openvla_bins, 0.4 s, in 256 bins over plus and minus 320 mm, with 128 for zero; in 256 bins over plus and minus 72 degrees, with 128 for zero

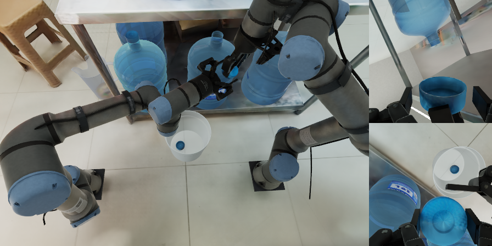R 166 -188 683, -14 41 90, -72 58 -37, 56. L 160 -186 687, 78 -50 38, -53 -85 -3, 76. Camera 1181, 0 -43 -90

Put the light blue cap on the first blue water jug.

128 128 128 128 128 128 117 128 128 128 128 128 128 117
